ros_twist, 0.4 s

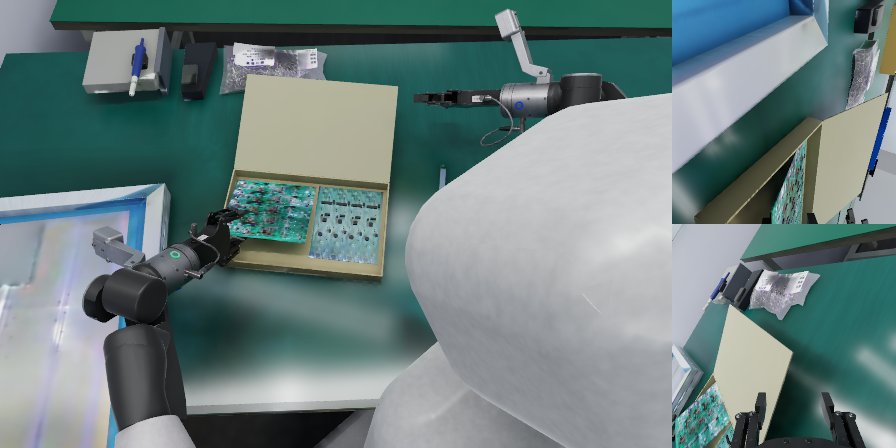R 473 -393 99, 80 42 -43, 2 -73 -68, 52. L 496 17 55, 30 -78 -55, 41 -42 81, 35. Camera 41 178 852, 39 -32 -87, -63 -78 0

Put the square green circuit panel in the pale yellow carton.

right_twist: {linear: {x: 0.011, y: 0.011, z: -0.006}, angular: {x: 0.00, y: 0.00, z: 0.00}}
right_gripper: {position: 0.053}
left_twist: {linear: {x: -0.043, y: 0.040, z: 0.020}, angular: {x: 0.30, y: 0.28, z: -0.01}}
left_gripper: {position: 0.035}
